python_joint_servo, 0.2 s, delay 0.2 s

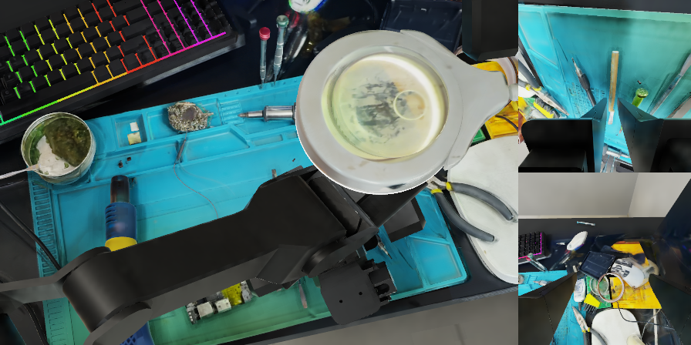R joints -1 68 65 -37 1 1, 351 -318 247, 75 -3 -66, -3 -100 0, 86. L joints -65 123 88 -32 -12 108, 243 -122 28, 35 -27 -90, -11 94 -32, 12. Camera -50 25 792, 44 -9 -89, -20 -98 1
right.servo_j([-0.013, 1.186, 1.127, -0.653, 0.015, 0.013])
right.gripper.move(0.086)
left.servo_j([-1.128, 2.150, 1.542, -0.552, -0.205, 1.888])
left.gripper.move(0.012)

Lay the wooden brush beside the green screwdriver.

left.servo_j([-1.069, 2.123, 1.502, -0.516, -0.039, 1.670])
left.gripper.move(0.013)
